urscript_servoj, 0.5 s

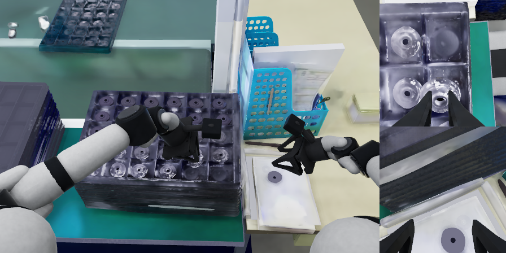R joints -35 47 -46 -66 31 -4 -55, 517 -223 149, 25 72 -65, 92 -39 -8, 54. L joints -34 32 -46 -109 -13 41 -67, 462 1 217, 1 -45 -89, -100 6 -5, 15. Camera -46 -13 949, 63 3 -77, 4 -100 -1
servoj([-0.6127, 0.8268, -0.8057, -1.1506, 0.5447, -0.0627, -0.9518]) # right
rq_move(103) # right
servoj([-0.5886, 0.5639, -0.7997, -1.9057, -0.2261, 0.7176, -1.1761]) # left
rq_move(212) # left

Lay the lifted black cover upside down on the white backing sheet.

servoj([-0.3662, 1.0985, -0.7885, -1.4838, 1.1151, -0.4430, -1.1052]) # right
rq_move(99) # right
servoj([-0.3096, 0.5810, -0.4517, -1.8294, 0.1786, 0.2496, -1.2769]) # left
rq_move(228) # left
